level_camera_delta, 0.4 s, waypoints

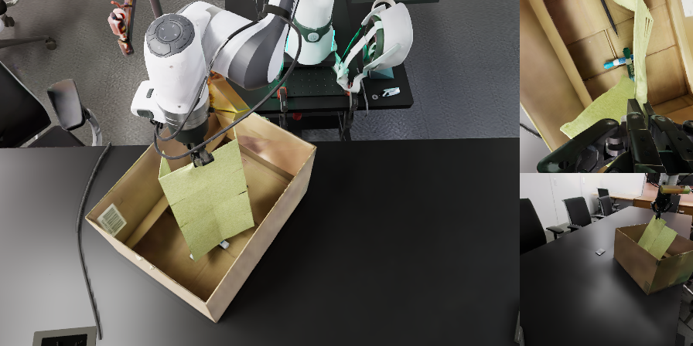R -137 765 424, -4 100 -2, 57 0 -82, 6. Camera 1149, -1 89 46, 100 1 0

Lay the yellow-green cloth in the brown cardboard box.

R515671499500498492494
